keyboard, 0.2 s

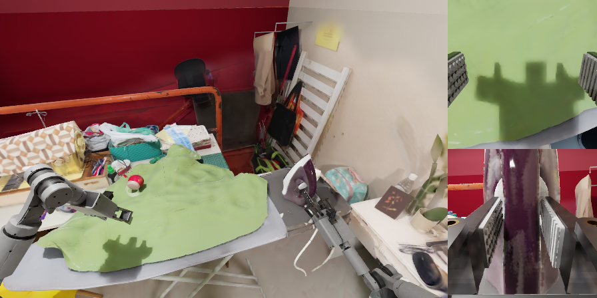R 330 630 585, -37 -31 87, 92 1 39, 30. L -354 590 442, 7 93 37, 98 0 -19, 79. Base. Camera 724, -1 58 82, 100 1 0

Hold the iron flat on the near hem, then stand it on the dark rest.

R> d2 f4 s2 k1 x30 L> z2
